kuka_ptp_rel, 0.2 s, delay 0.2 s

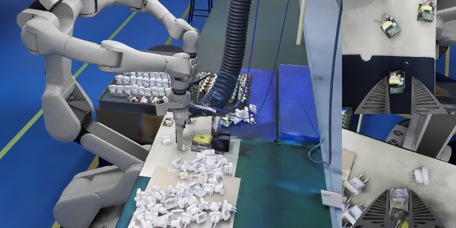R joints 1 -19 -105 -61 -28 61 54, 524 -76 25, 0 0 -100, -30 95 0, 51. L joints -4 62 109 -97 -16 34 -63, 500 306 20, -1 -7 -100, -100 -3 1, 56. Camera 820 -1704 1066, -17 86 -48, 98 20 0

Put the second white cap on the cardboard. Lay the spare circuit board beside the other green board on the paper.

R: PTP_REL {A1 0.10, A2 -0.02, A3 -0.01, A4 0.07, A5 0.27, A6 0.07, A7 0.17}
R: GRIP(31.2)
L: PTP_REL {A1 0.05, A2 -0.12, A3 0.06, A4 0.19, A5 -0.08, A6 -0.01, A7 0.01}
L: GRIP(31.4)
